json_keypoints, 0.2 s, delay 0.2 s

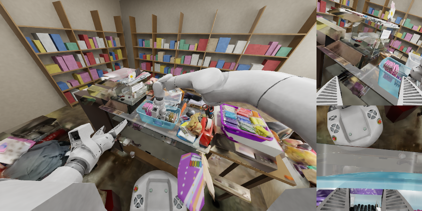R 437 20 18, 1 0 -100, 36 93 0, 67. L 236 260 208, 95 0 -33, 11 -95 31, 119. Base. Camera -95 26 593, 80 0 -60, 1 -100 2
{"right": {"points": [436.1, 20.2, 138.5, 421.2, -20.6, 18.5, 452.4, 60.2, 18.5]}, "left": {"points": [122.7, 259.5, 247.3, 243.7, 194.4, 229.4, 228.4, 325.7, 186.9]}, "base": [0.0, 0.0, 0.000]}

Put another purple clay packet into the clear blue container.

{"right": {"points": [436.4, 21.4, 138.8, 421.9, -17.3, 18.6, 451.9, 60.6, 18.9]}, "left": {"points": [122.8, 259.5, 247.3, 243.9, 194.4, 229.3, 228.5, 325.6, 186.8]}, "base": [-0.2, -0.1, 0.000]}
